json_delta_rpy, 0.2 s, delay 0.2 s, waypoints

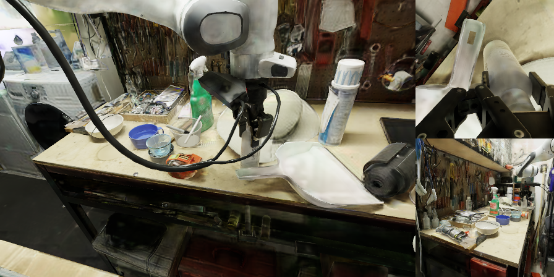R 438 -564 130, 1 0 -100, 76 65 0, 50. Camera -25 -613 447, 78 27 -56, 28 -96 -8

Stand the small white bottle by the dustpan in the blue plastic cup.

{"arm": {"position": {"x": 8.2, "y": 44.0, "z": 60.0}, "rotation": {"roll": 0.3, "pitch": 0.5, "yaw": -6.7}, "grip": 0.11}}
